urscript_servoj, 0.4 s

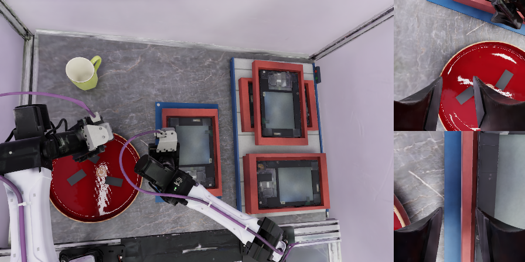R joints 56 132 107 -41 33 46, 339 90 41, 63 0 -78, 5 -100 4, 44. L joints 12 103 92 -69 48 77, 375 276 176, 26 -71 -65, -94 -35 1, 40. Camera 307 171 900, 13 -23 -96, -1 -97 23
servoj([0.9801, 2.3089, 1.8711, -0.7210, 0.5798, 0.8089]) # right
rq_move(122) # right
servoj([0.2050, 1.7968, 1.6086, -1.2114, 0.8460, 1.3362]) # left
rq_move(132) # left

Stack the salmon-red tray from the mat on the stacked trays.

servoj([0.9692, 2.3111, 1.8516, -0.7200, 0.5700, 0.7995]) # right
rq_move(119) # right
servoj([0.2051, 1.7978, 1.6047, -1.2071, 0.8450, 1.3338]) # left
